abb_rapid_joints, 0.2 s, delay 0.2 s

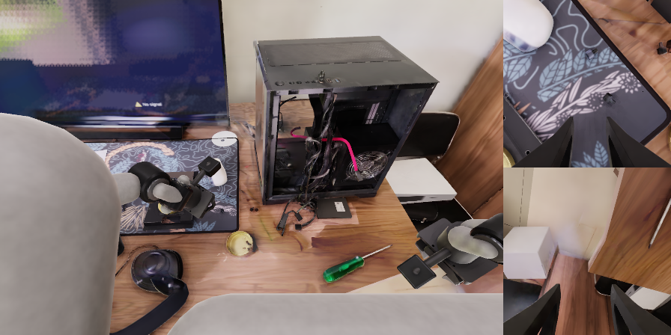R joints -54 96 -92 -135 -39 21 -50, 279 -319 115, 8 -20 -98, 91 41 -1, 42. L joints -35 60 -60 -106 55 31 2, 478 180 56, 42 -32 -85, -60 -80 1, 27. Torso joints 697. Base. Camera 64 60 616, 70 0 -71, 0 -100 0
T_ROB_R: MoveAbsJ [-53.8,96.5,-92.2,-135.3,-38.8,21.5,-50.4], vmax, fine, tool0;
T_ROB_R: g_MoveTo 41.6;
T_ROB_L: MoveAbsJ [-34.9,59.6,-60.2,-105.8,55.3,31.5,2.0], vmax, fine, tool0;
T_ROB_L: g_MoveTo 27.3;
Set_torso [696.8];
Set_base [0.0,0.0,0.0];

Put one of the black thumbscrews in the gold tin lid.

T_ROB_R: g_MoveTo 41.7;
T_ROB_L: MoveAbsJ [-32.6,59.1,-59.6,-107.5,54.6,30.7,4.0], vmax, fine, tool0;
T_ROB_L: g_MoveTo 27.5;
